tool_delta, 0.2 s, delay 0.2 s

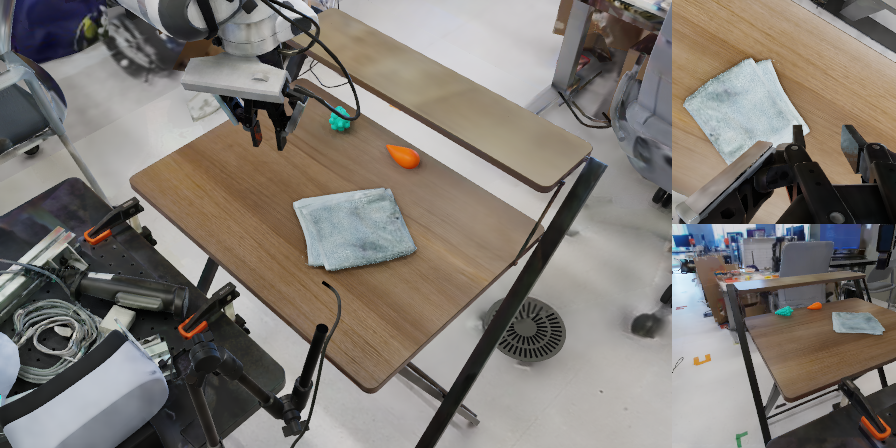R -104 702 809, 6 100 -4, -96 7 29, 35. Camera 930, 0 74 67, 100 1 0

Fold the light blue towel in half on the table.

R470444539497498481501
